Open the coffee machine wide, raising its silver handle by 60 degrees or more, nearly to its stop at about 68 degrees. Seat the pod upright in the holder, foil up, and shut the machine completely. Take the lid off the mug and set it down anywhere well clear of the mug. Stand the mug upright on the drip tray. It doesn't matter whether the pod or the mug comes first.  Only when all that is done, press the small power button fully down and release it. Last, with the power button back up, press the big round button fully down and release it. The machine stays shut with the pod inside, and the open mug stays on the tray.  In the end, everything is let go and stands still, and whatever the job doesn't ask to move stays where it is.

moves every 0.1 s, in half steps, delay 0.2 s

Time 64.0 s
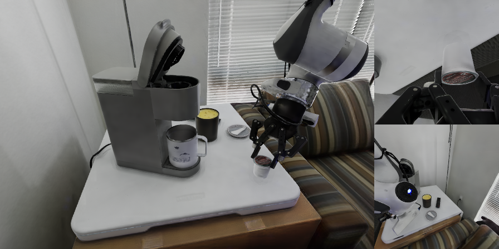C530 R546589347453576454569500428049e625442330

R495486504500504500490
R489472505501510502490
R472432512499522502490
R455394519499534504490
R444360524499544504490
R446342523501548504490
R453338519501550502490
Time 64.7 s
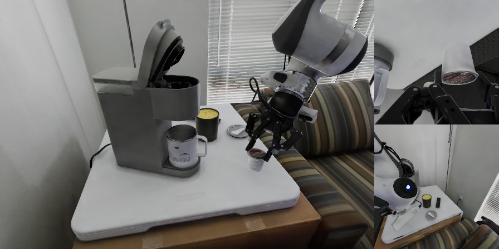C530 R539580350446573459560500420049e625438326

R461342515502550499490
R465348516501550498490
R467352515501552498490
R467362517499552498490
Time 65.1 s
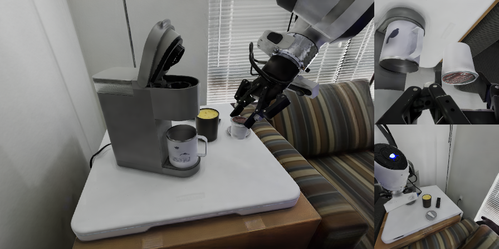C530 R528556355435571473540501408049e626428313

R465370518500554500490
R462394519500554500490
R458414520500556500490
R467444515499548498490
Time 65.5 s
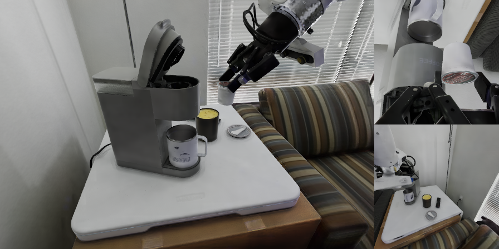C530 R519535360429570489516501401049e626421300

R475466513500538500490
R485480512498530501490
R492488515498524501490
R494490514498522501490
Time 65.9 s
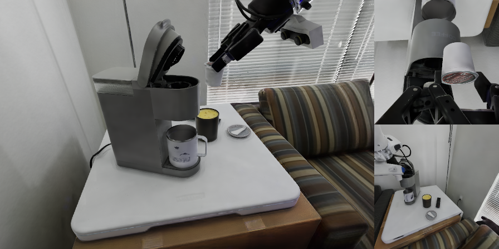C530 R513528361429570503497501400049e625419293

R493494512500518500490
R490494509500516500490
R488494510500516500490
R490498509499514502490
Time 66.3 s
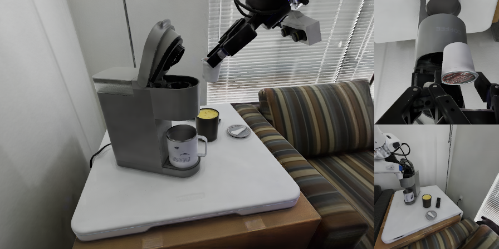C530 R512526363429570507490500401049e625419293

R493500506499512502490
R499504504500510500490
R502504506500508500490
R501504504500506500490
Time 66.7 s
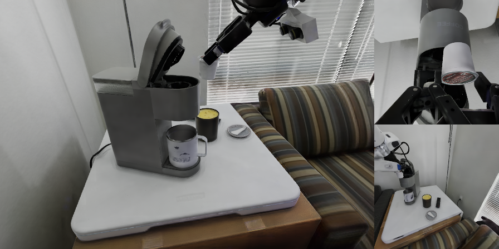C530 R510525363429569509486499401049e624419293

R501504504500506500490
R501504504
R503502503
R503500503
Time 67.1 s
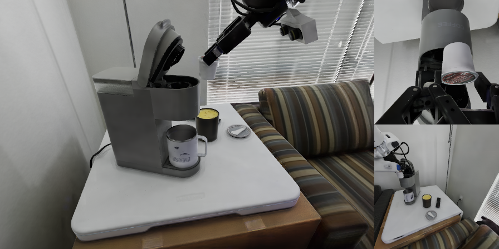C530 R510526363429570511484499401049e624419293

R503500503
hold
hold
hold
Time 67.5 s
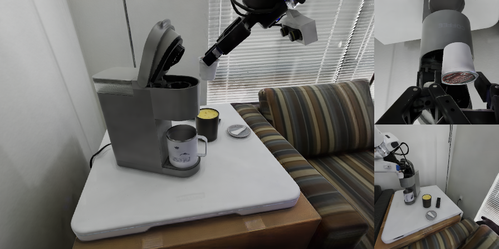C530 R510526364429570512483499401049e624419294

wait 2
R496500499
R492502502
R479502506501498502490
R467504509
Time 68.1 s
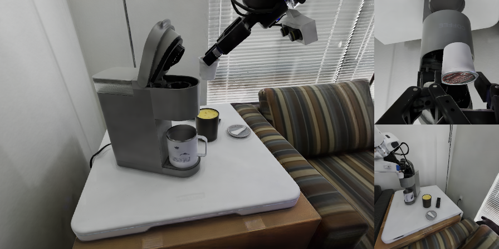C530 R510526364429569512483499401049e624419294

R454508513503498503490
R446512515503498503490
R444518513
R444520513
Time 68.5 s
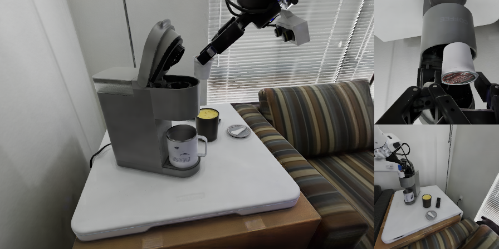C530 R506526365428568512484500401049e622421298

R450524514
R456526512
R462528513501498496490
R468528511500498494490
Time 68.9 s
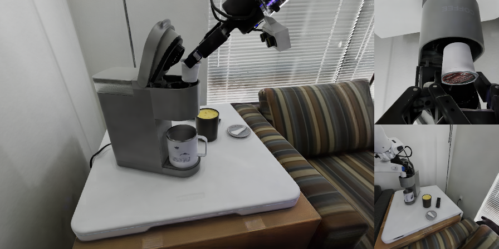C530 R499528366427567512484499401049e619425304

R474530511499500490490
R479530508498502486490
R485532504498502486490
R488530501498502486490
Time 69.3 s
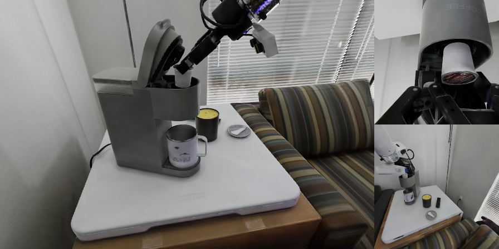C530 R495532368429570510485500401049e616428308

R494528502499502488490
R497524503499502490490
R497520503498502492490
R497518503498502494490
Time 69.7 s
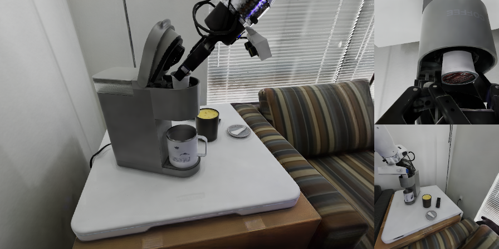C530 R494536368433573510485500401049e613429308

R498520501
R498520501
R498518501500502494490
R498516501
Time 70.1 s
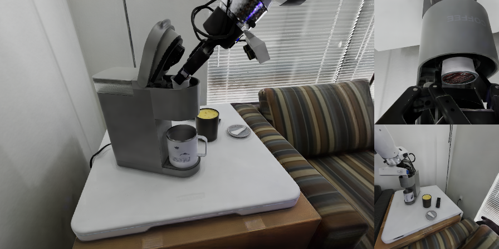C530 R494538368434574510485499401049e612430308

R498512501
R500508500
R501504502
R501504502
